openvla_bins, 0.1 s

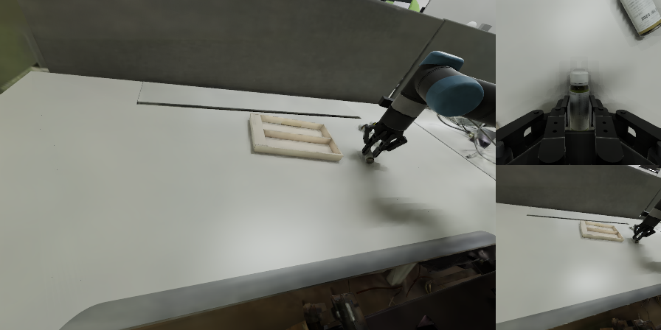R 417 -46 683, -20 71 67, 94 34 -8, 22. Camera 371, 20 -71 -67

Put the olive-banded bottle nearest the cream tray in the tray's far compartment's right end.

128 125 126 128 128 128 1
